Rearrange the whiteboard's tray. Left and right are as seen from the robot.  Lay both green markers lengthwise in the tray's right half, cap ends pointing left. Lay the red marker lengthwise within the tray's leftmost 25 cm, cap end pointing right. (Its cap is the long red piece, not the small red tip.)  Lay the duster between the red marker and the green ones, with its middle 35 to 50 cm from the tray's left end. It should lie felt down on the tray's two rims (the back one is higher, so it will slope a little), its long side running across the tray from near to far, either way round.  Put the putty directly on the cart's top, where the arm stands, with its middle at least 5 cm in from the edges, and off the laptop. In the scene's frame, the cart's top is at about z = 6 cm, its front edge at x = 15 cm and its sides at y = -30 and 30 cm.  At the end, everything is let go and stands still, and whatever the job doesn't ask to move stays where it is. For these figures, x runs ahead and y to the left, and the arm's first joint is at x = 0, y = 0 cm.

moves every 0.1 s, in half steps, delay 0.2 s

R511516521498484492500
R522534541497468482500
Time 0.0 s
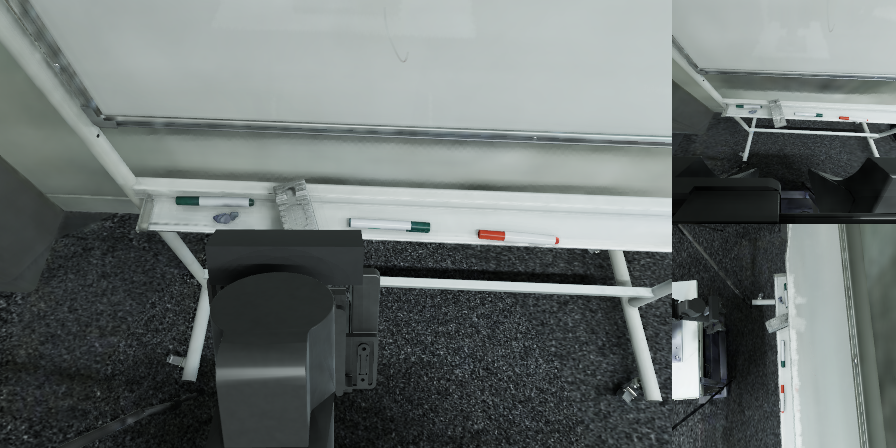C563 R494604277501564577600500499074

R538562569494448471460
R542588581489432463460
R543596588490420462468
R540590589496414460490
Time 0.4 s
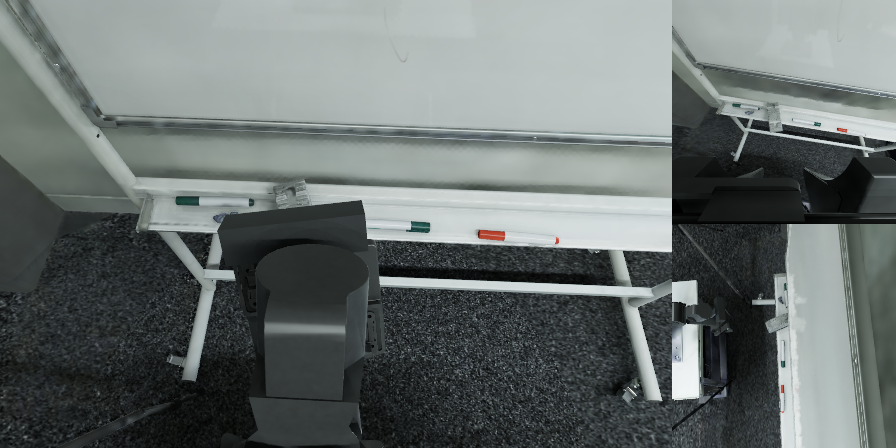C563 R500609287495564576598488516038

R537580590504412463509
R537576587507414465500
R535574586511416467500
R536574584514418469500
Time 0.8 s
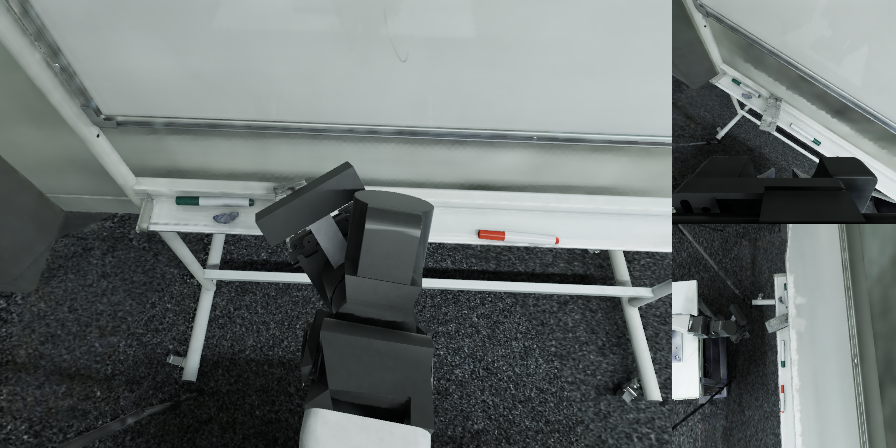C563 R508623302479569570581472552026

R534572583516420473500
R534572579519424476500
R531572572520428479500
R528574566518430481500
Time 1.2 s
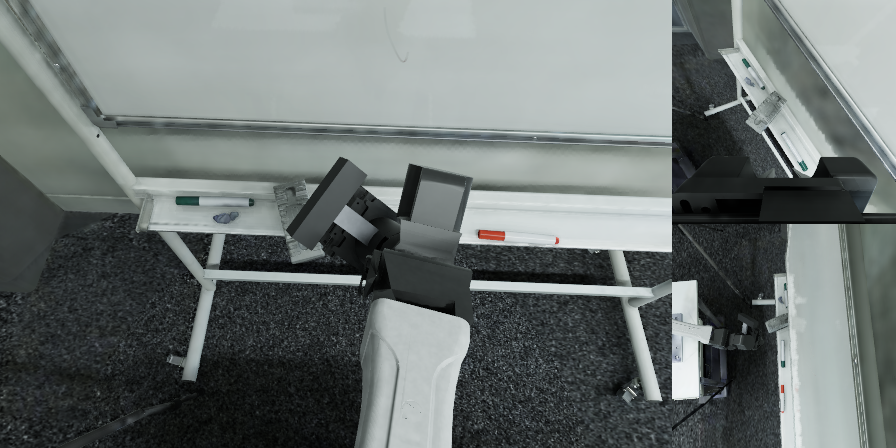C563 R515632314466568565556459573027

R527572565520434482500
R526572562521438485500
R522570557521446489500
R519570551517454491500
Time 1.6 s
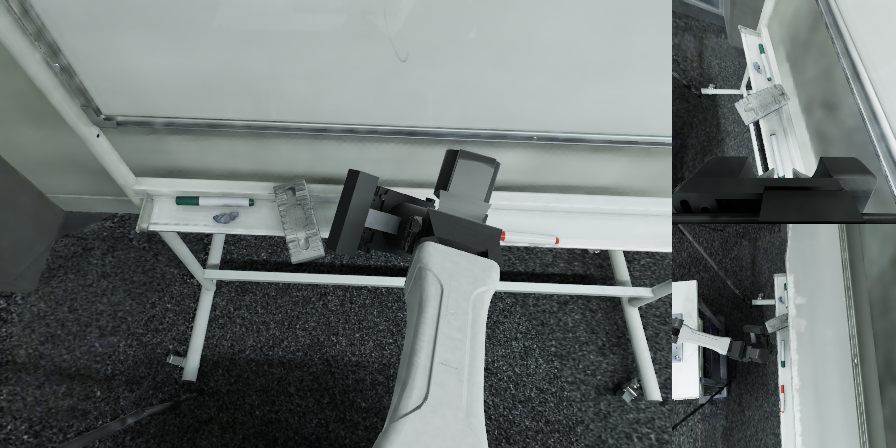C563 R522642327452567556522447582027

R510568538508468498500
R501566529501480503500
R497552512498488503500
R496540500497494505500
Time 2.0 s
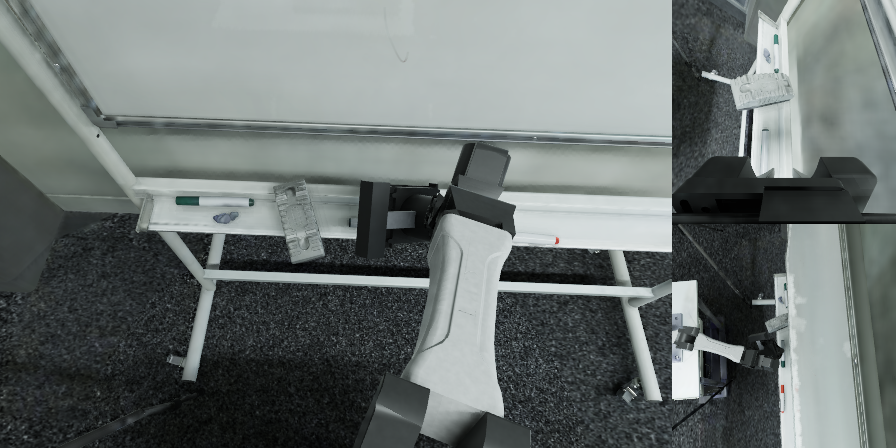C563 R525649336445566552505441580027

R495534492494496506500
R495534492494498506500
R495534492494498506500
R496536491493498508500
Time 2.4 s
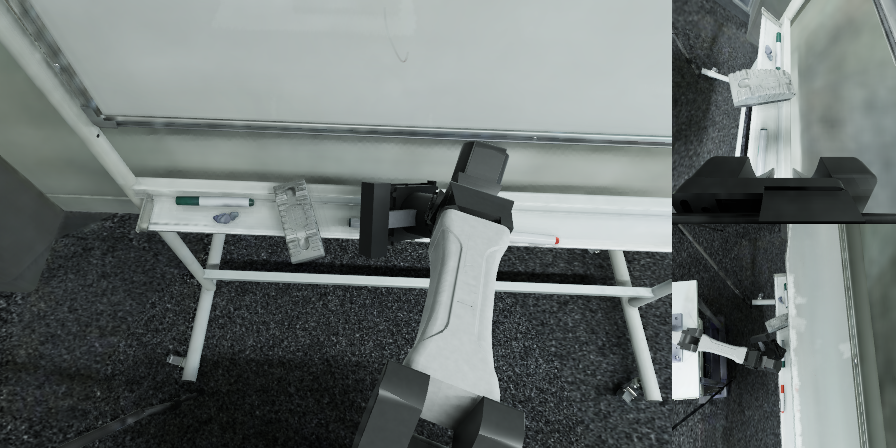C563 R525650337444565551503440580027

R496534491492498505500
R500526493495500504500
R502510497
hold
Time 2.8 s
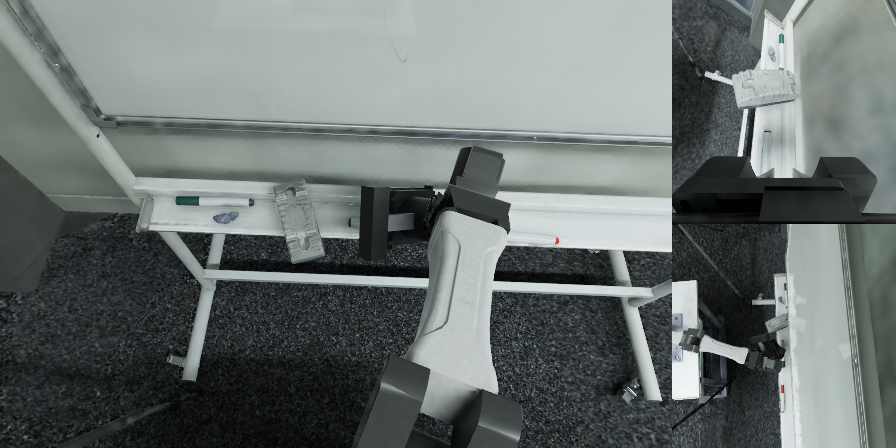C563 R524654336442565549503442581027

hold
hold
hold
hold
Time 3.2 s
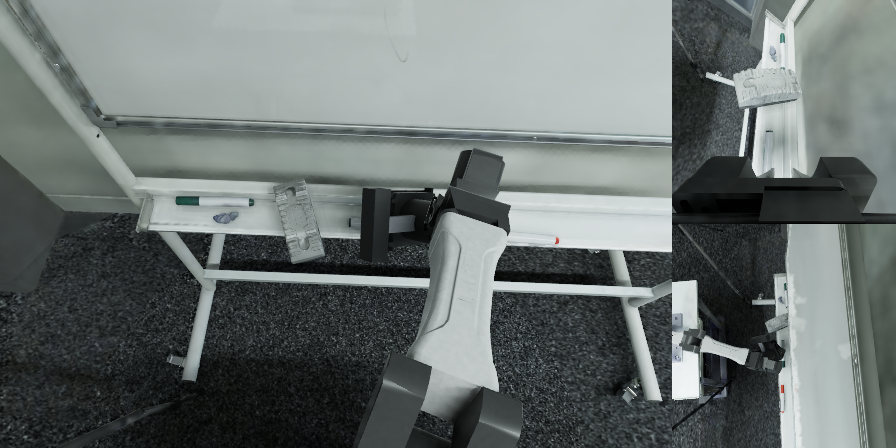C563 R524655336442565549504442581027

hold
hold
hold
R500494500
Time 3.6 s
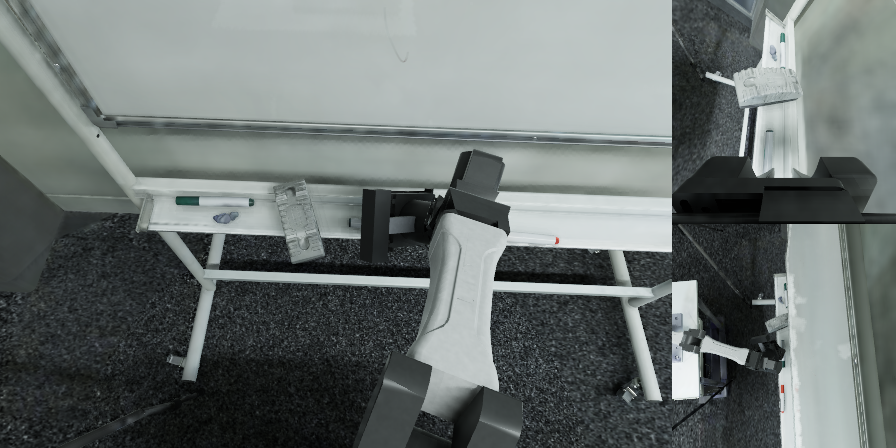C563 R524655336442565549504442582027

R500494500
R500494500
R502498504
R505502508498500499500
R504516505497500501500
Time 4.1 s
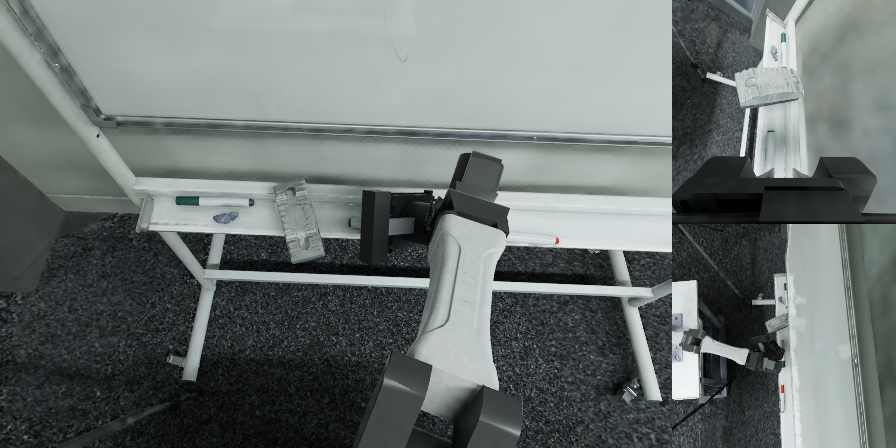C563 R524656335442565549504443582027

R504528505495500501500
R501550498491500504500
R500562496488500504500
R499558495488500504500
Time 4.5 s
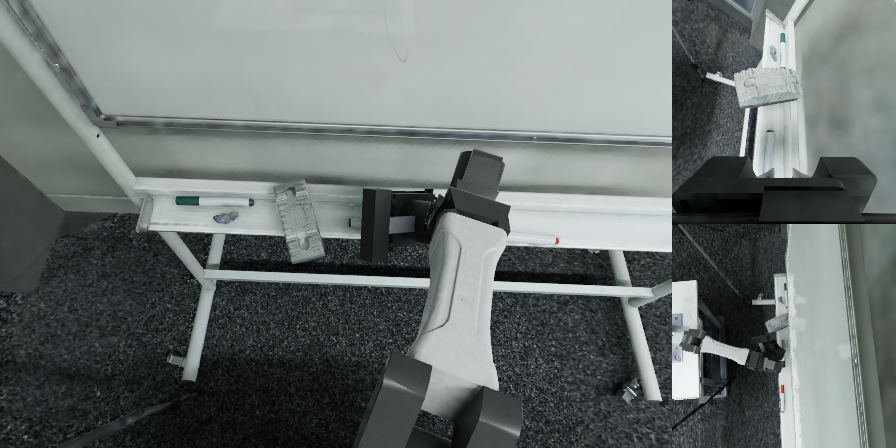C563 R524657336442565548504443582027

R500546496491500504500
R502530501
R502520504
R502518504
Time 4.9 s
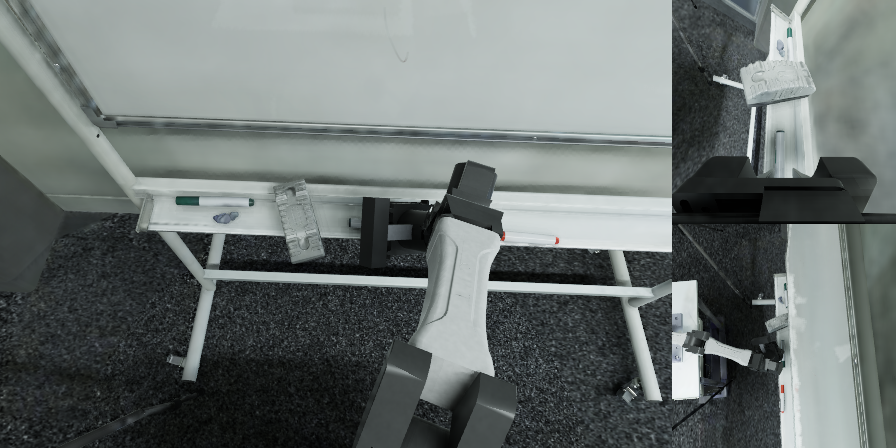C563 R524663334440566545505447585027

R502518504
R503518507
R503520511
R502520508
R499520502
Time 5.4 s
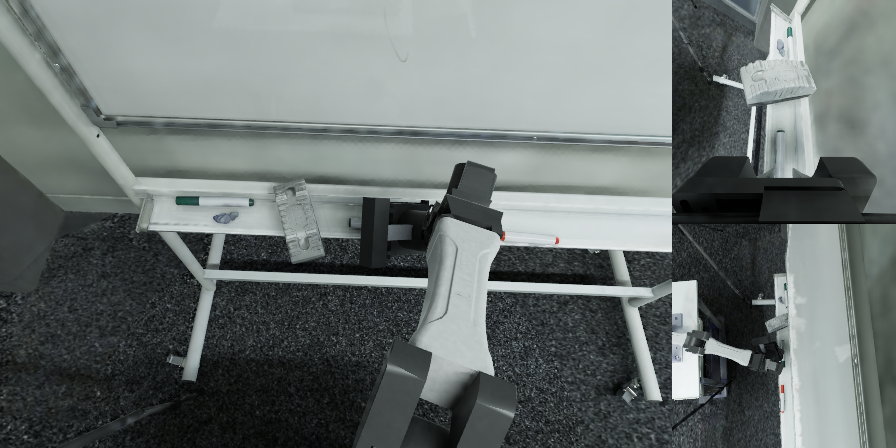C563 R524663335440566545505447585027

R500516500
R499514502
R499518502
R500518500
R498520499
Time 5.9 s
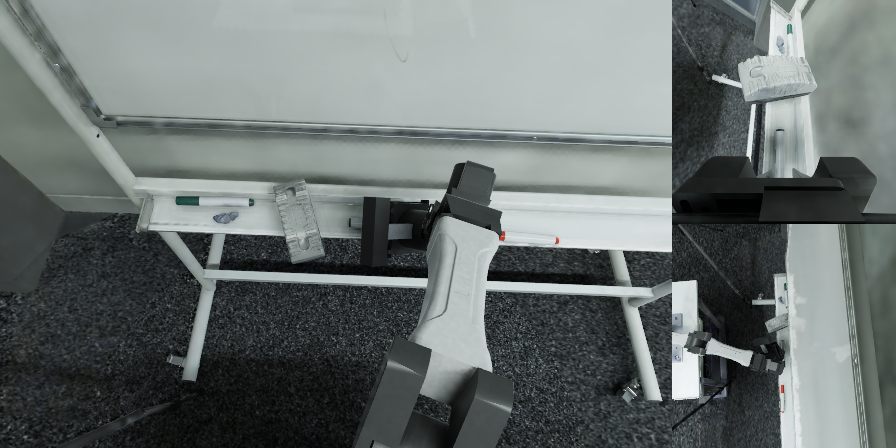C563 R524664335440566545505447585027

R498520499
R499524497
R499528495495500501500
R497530493493500503500
